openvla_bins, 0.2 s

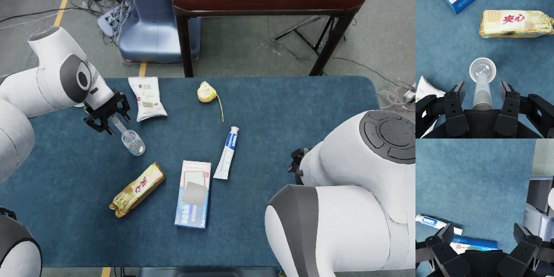R 201 117 574, 1 37 93, 5 93 -37, 85. L -283 -44 805, 20 55 81, -69 66 -28, 51. Camera 887, -2 -39 -92

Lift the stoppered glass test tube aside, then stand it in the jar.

128 128 128 128 128 128 255 128 128 128 128 128 128 33
